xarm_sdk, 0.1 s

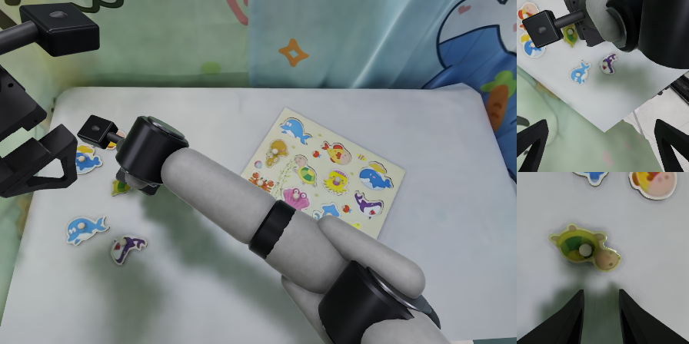R 480 123 53, 15 37 -92, 91 -41 -2, 28. L 398 148 316, -2 -3 -100, -69 -72 3, 89. Camera 251 -48 607, 37 -7 -93, -5 -100 6
right.set_servo_cartesian([480.1, 122.6, 52.5, -178.9, -23.6, 65.5])
right.set_gripper_position(264)
left.set_servo_cartesian([397.6, 147.9, 315.8, 178.2, -0.4, -44.0])
left.set_gripper_position(842)

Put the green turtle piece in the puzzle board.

right.set_servo_cartesian([483.8, 136.2, 48.5, -179.4, -23.7, 63.4])
right.set_gripper_position(268)
